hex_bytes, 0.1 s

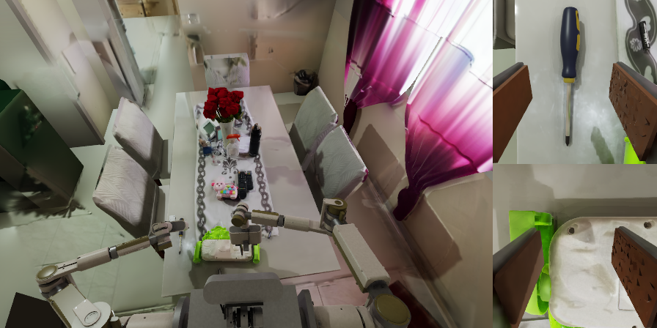R 4 1217 439, 7 95 -30, -100 7 -1, 46. L -360 1173 548, -5 91 41, 99 0 13, 53. Camera 1302, 0 77 64, 100 0 0

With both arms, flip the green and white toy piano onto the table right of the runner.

86975B8107D592A7E4722800800800800800800613
